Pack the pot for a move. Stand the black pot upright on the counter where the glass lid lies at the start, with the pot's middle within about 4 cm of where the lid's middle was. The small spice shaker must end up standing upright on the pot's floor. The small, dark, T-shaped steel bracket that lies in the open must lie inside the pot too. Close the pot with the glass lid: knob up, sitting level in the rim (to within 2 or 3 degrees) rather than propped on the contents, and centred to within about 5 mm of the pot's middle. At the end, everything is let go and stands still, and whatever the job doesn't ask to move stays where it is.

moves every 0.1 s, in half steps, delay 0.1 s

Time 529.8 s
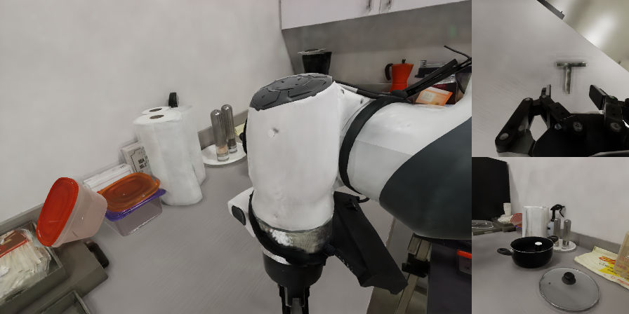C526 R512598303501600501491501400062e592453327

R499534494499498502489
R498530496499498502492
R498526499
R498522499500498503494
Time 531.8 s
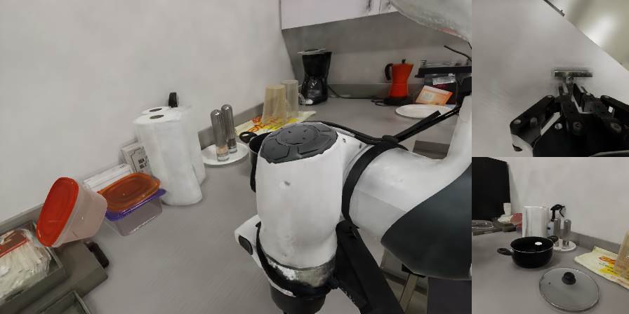C526 R512609301500600500493500400009e585459326

R503500500500500500492
R503500500500500500492
R502482501500502500492
R502462501500504500492
R505438513500508500492
R509414526500512500492
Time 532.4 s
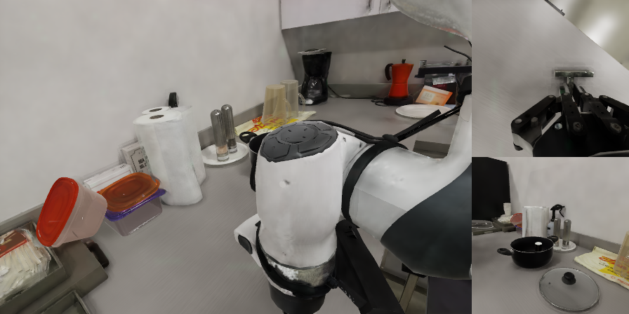C526 R512608301499600500493500400009e586458326

R520410548500514497492
R531414566499514494492
R538428581499512494492
R543440587499510494492
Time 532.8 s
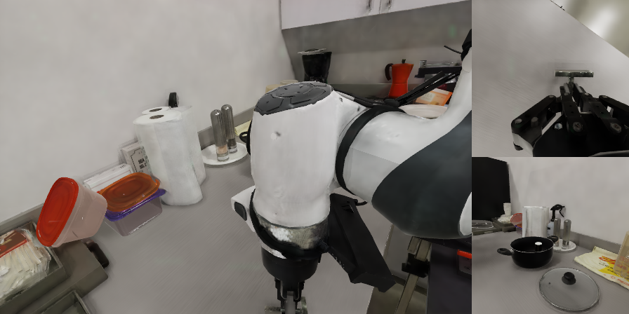C526 R511598308497600501485501401009e592453328

R545448588497508493492
R545452586497508493492
R543452585496506495492
R540450585498506496492
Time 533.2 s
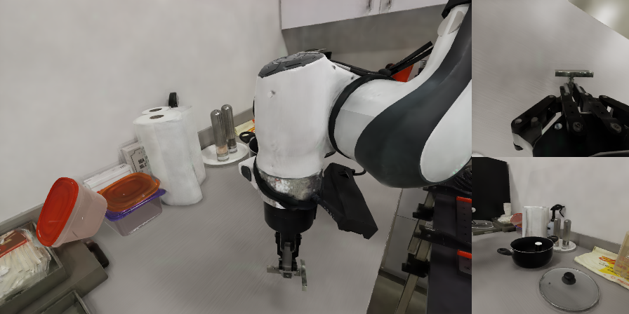C526 R514592323498600501478501402009e599448332

R540450585498506496492
R540450585498506496492
R540452585498506496492
R539452584496508495492
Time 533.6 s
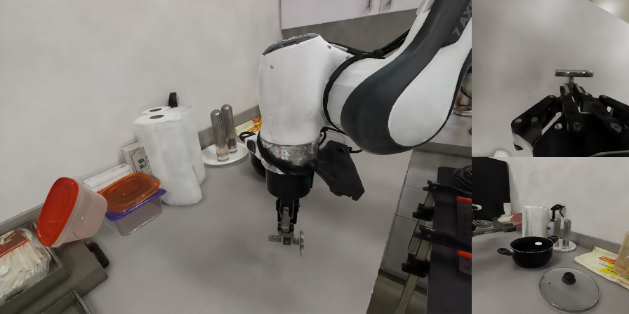C526 R516588335498600501473501404008e604445335

R539452584496508495492
R539452584496506495492
R537454583498506496492
R537454583498506496492
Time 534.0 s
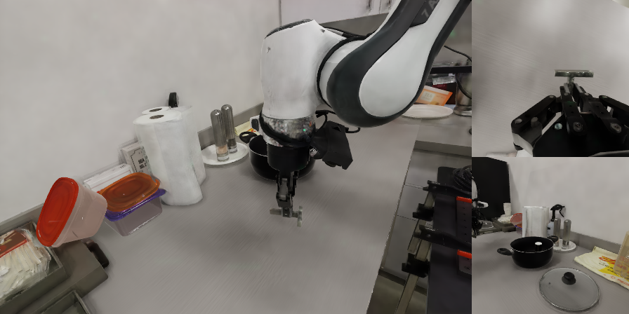C526 R519583349498600502468501405008e608443337

R536454580496506495492
R536454580495506497492
R534456580495506497492
R531456581495506497492
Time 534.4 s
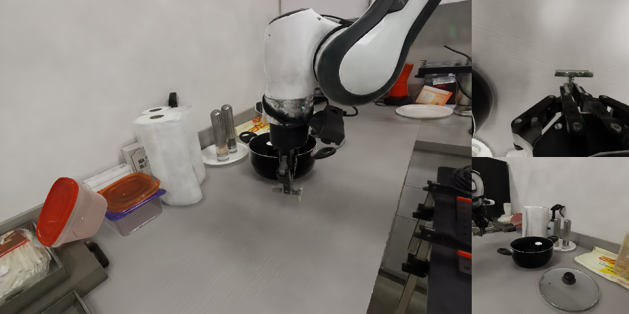C526 R522579362499600502462502407008e612442338

R528460581495506497492
R525462582495506497492
R525466582494506498492
R525468582492506497492
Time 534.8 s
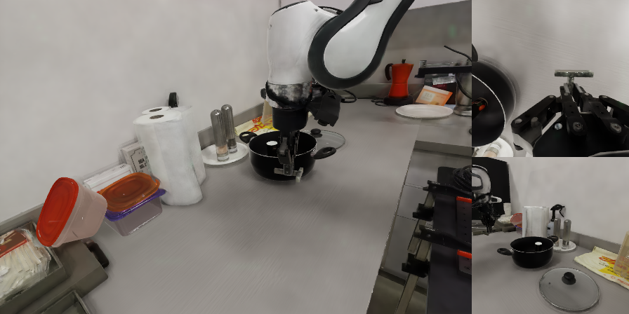C526 R526575376499600503457502410008e615441340

R524472583492506497492
R522474582492506497492
R520480583494506498492
R517486583494506498492
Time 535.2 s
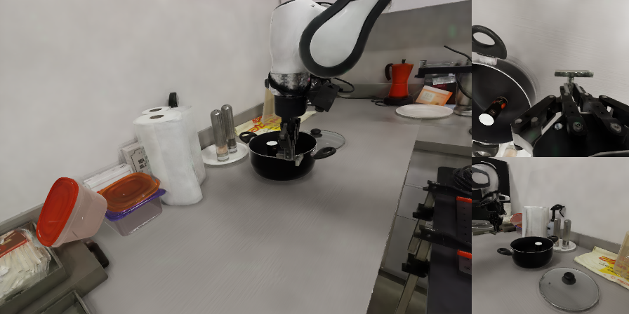C526 R529572390499600503452502412008e616441343

R516492585492506497492
R516496585492506497492
R513498588491506499492
R512498587491506499492
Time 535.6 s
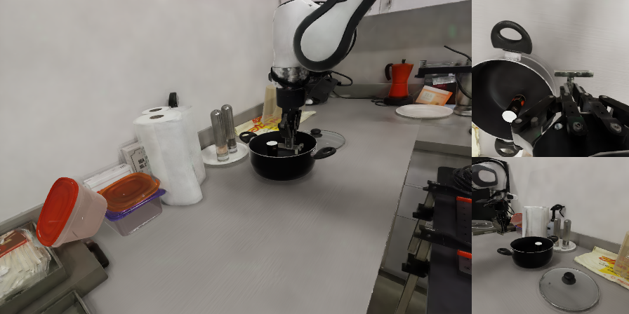C526 R533571404499600504447503415008e616442346

R512498587491506499492
R512498587491506499492
R510498586491506499492
R510498583491506499492
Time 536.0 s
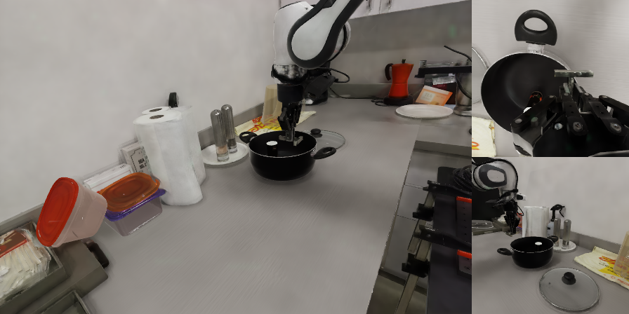C526 R536571418500600504443503418008e614444351

R504498560491504499492
R501498550491502499492
R500498542491500499492
R499498539492500501492
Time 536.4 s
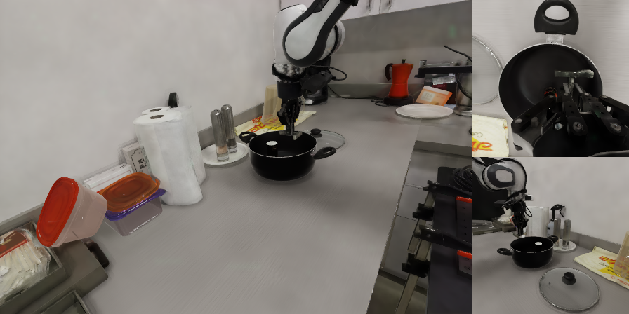C526 R538571429500600504439503421008e612447356

R502498536492500501492
R501498526492500501492
R501496520490498500492
R500496514490498500492
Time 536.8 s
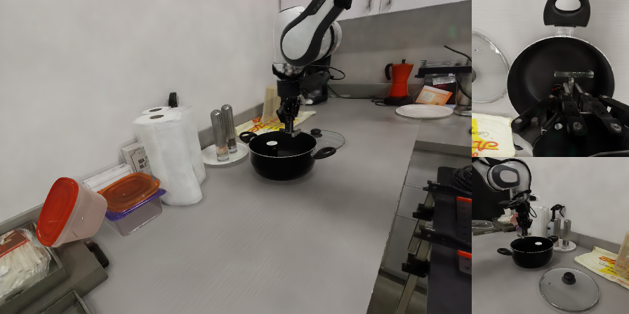C526 R538572434500600504437503422008e611448358

R500494514490498500492
R501496516492498501492
R501496516492498501492
R501496513492496501492
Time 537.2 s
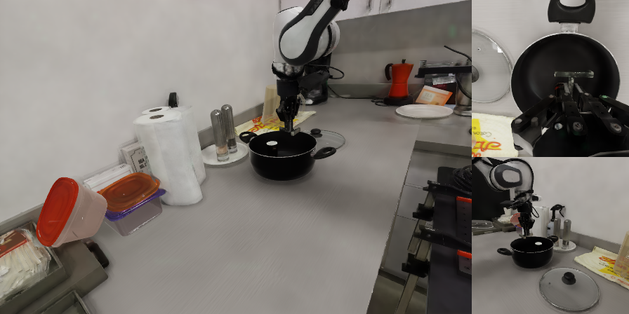C526 R539571437500600504436503423008e610449359

R500496507492496501492
R499496502492496501492
R498496499490496500492
R498496496490496500492
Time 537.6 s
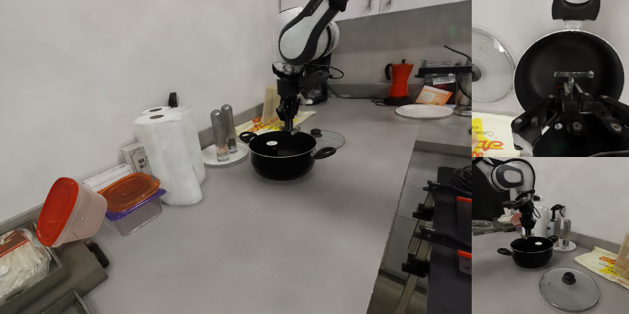C526 R539572438500600504436503423008e610449360

R498496496492496501492
R498496496492496501492
R498496499493496500492
hold
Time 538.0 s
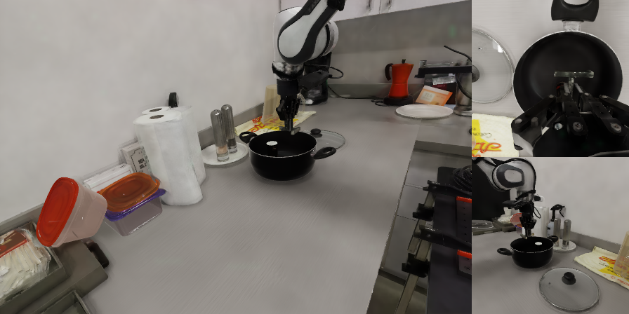C526 R539571438500600501437501423008e610450360

hold
R495502497
R498502496
hold
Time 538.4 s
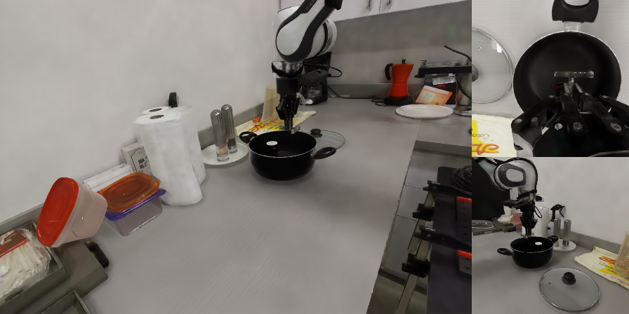C526 R539571438500600500437500422008e610450361

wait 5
R501516498
R501534498
R501562498
R500584500
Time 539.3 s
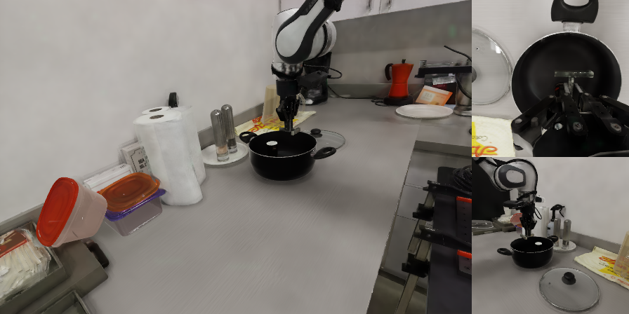C526 R539574438501600499437500422008e608452362

R498598503
R496604502
R496602502
R496592502
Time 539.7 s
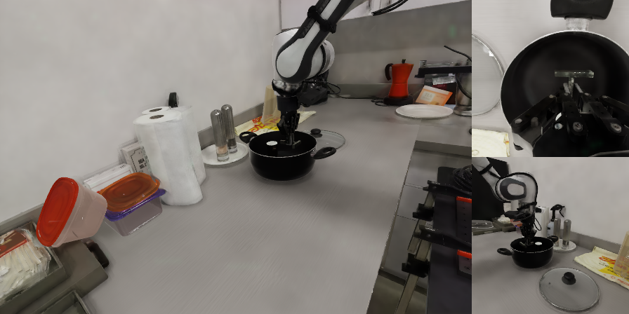C526 R539586438502600498437500422008e605456365

R496568502
R495556504504500505492
R494546505504500505492
R494540505504500505492
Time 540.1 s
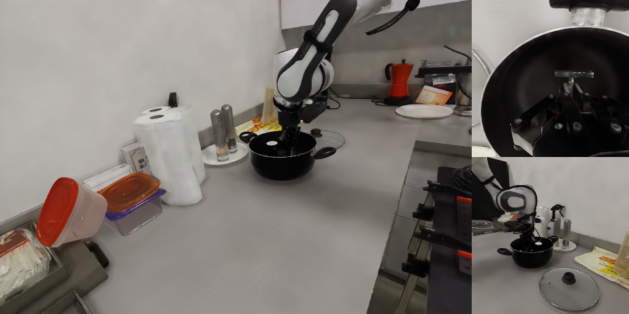C526 R540597437502600498437500422008e601461369

R495538507
R495526507
R493522507
R493520507
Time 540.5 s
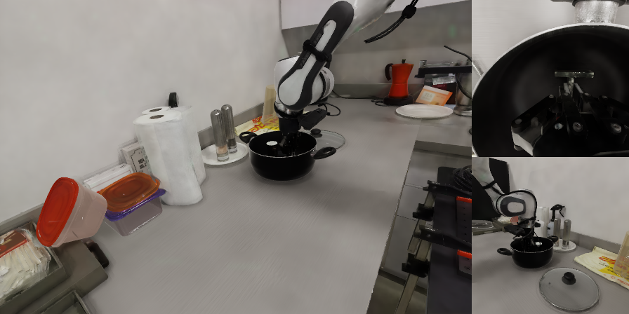C526 R540602437502600498437500423008e600463370

R493522507
R493520507
R493520507
R493518507
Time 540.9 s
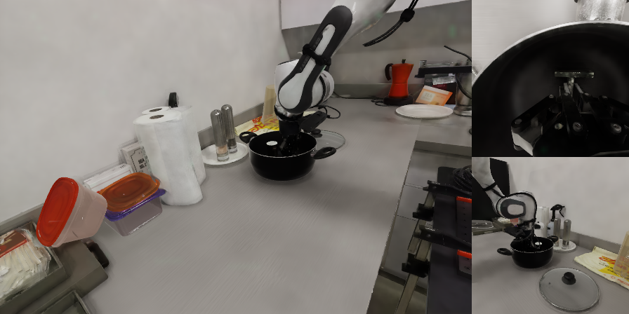C526 R540605437502600499437500423008e599464371

R493516507
R493514507
R493510507
R493508507
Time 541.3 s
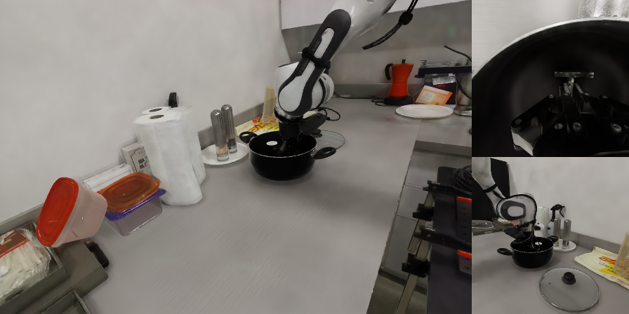C526 R540606437502600499437500423008e599465372

R493506507
R493504507
R497504505
R498504503
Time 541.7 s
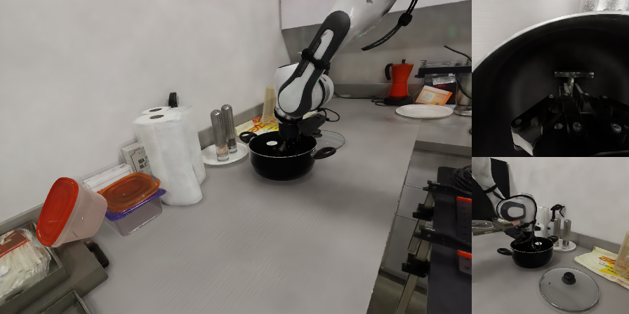C526 R539606438500600500437500422008e598465372

hold
hold
hold
hold
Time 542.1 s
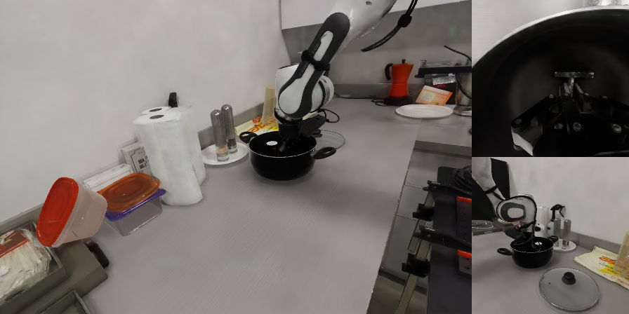C526 R539607438500600500437500422008e598466372

hold
R501498498500500500517
R501498498500500500517
R501498498501500498516
R501498498501500498507
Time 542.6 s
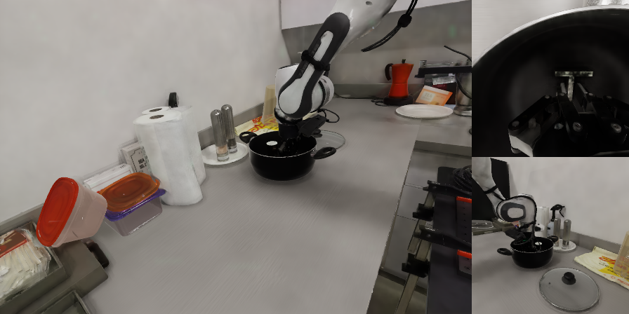C526 R539607438500600500437500422022e598466372

R501480498
R501462498
R501434498
R503412495
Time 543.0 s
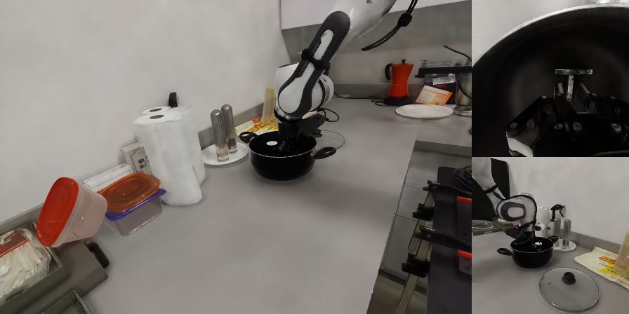C526 R538604439499600501437500422025e599464371

R509396491
R514390488
R518392486
R522394483497500493500
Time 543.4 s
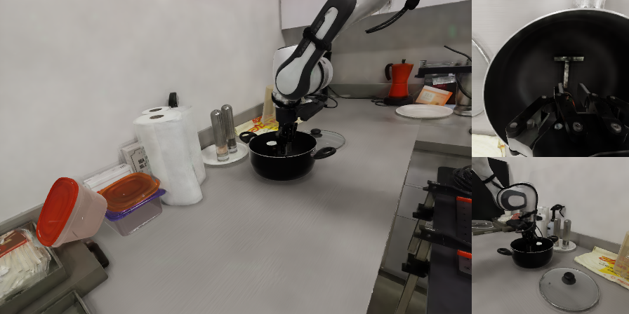C526 R536592440497600501437499422025e602459368

R530402492497500493500
R538408502499500494500
R554434524499500494511
R568456543499500494511
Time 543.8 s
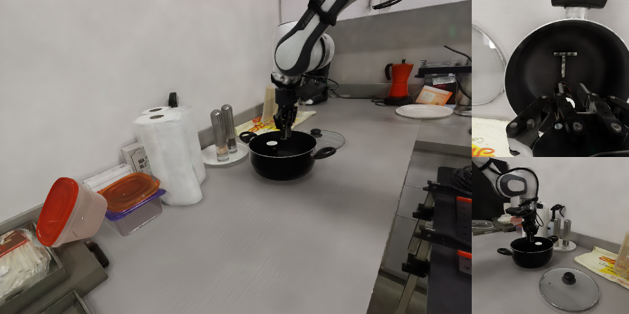C526 R537576441497600501437499422028e608453364

R576480559497500493516
R576494566497500493508
R571500570497500493514
R562502571496500495508
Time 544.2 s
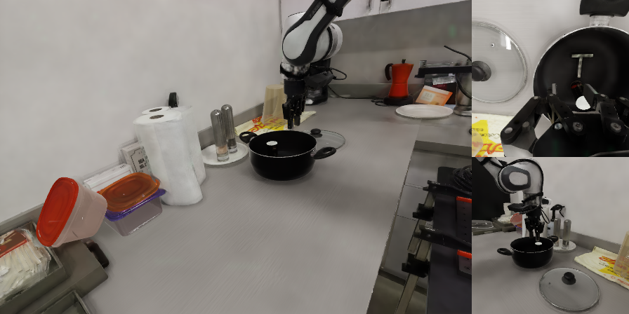C526 R547574450498600502437500422046e611452365

R557506572496500495514
R554508575496500495508
R553510577496500495513
R553510577495500497508
